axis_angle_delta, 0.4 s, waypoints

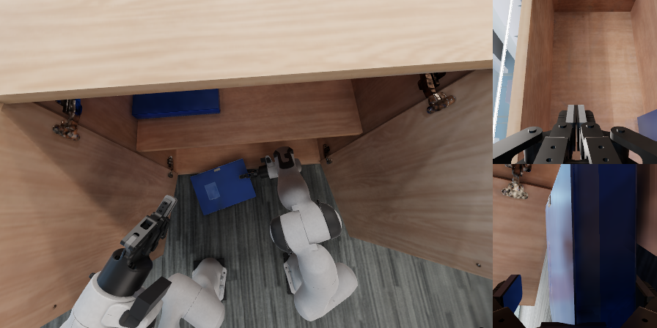R 504 36 70, -9 97 -22, 21 -20 -96, 85. L 349 184 766, 84 -54 -1, -1 0 -100, 1. Camera 338 31 1148, 21 -2 -98, -7 -100 1

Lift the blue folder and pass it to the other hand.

right position: -0.1 0.0 0.0; gripper: 4.3
left position: 0.0 0.0 0.0; rotation: 0.59 0.73 -0.35 0.1; gripper: 0.0
